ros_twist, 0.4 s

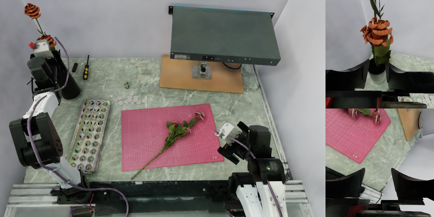R 164 -307 137, 70 15 -70, 63 -60 49, 86. L 509 456 240, 96 25 -10, 25 -97 0, 49. Camera -170 6 949, 52 -2 -85, -2 -100 1

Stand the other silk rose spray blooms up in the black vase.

right_twist: {linear: {x: 0.000, y: 0.000, z: 0.000}, angular: {x: 0.00, y: 0.00, z: 0.00}}
right_gripper: {position: 0.086}
left_twist: {linear: {x: -0.118, y: -0.034, z: 0.022}, angular: {x: 0.00, y: 0.00, z: 0.00}}
left_gripper: {position: 0.050}
